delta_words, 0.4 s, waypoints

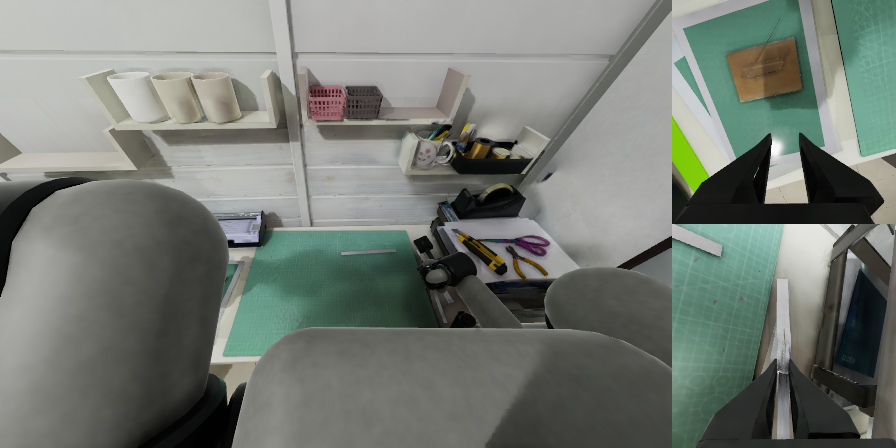R 325 600 368, 28 82 49, 89 -42 20, 13. L -413 580 245, 7 97 24, 96 0 -28, 34. Base. Camera 646, 1 72 70, 100 -1 0

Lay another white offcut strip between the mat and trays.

R right 20 near 2 tipaway 2 cw 6 tipright 3 close 2 L right 0 open 1 B500500500
